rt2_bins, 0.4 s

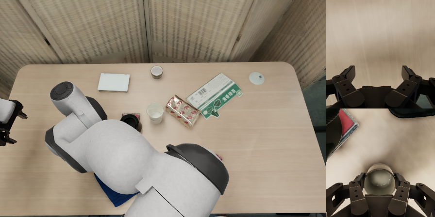R 496 252 34, -1 -1 -100, -70 71 0, 53. L 468 488 164, -1 0 -100, -98 18 0, 85. Camera 185 -21 878, 43 -2 -90, -5 -100 0

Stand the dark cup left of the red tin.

0 128 128 128 128 128 128 128 128 128 128 128 128 128 0
